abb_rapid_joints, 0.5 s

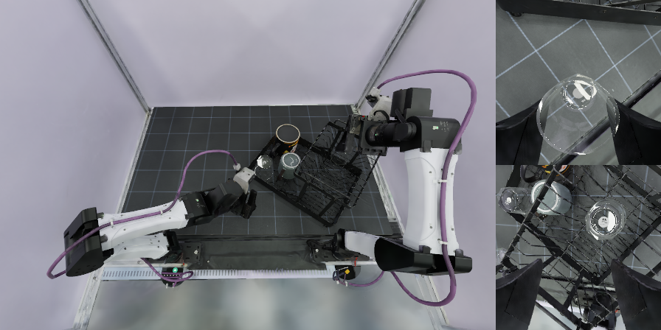R joints -7 72 97 -79 -15 2, 249 -286 323, 58 20 -79, 2 -97 -23, 73. L joints -63 66 38 -14 -12 -26, 157 30 120, 50 -56 -66, -59 -78 22, 61. Camera -111 15 856, 50 1 -87, -1 -100 -2
T_ROB_R: MoveAbsJ [-6.6,72.0,96.5,-79.1,-14.9,1.9], vmax, fine, tool0;
T_ROB_R: g_MoveTo 73.3;
T_ROB_L: MoveAbsJ [-63.2,66.1,37.6,-13.5,-11.8,-26.3], vmax, fine, tool0;
T_ROB_L: g_MoveTo 61.4;

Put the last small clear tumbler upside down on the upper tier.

T_ROB_R: MoveAbsJ [-0.7,71.3,95.0,-74.9,-32.0,25.7], vmax, fine, tool0;
T_ROB_R: g_MoveTo 80.1;
T_ROB_L: MoveAbsJ [-54.7,59.8,32.9,11.3,-1.0,-30.2], vmax, fine, tool0;
T_ROB_L: g_MoveTo 19.9;
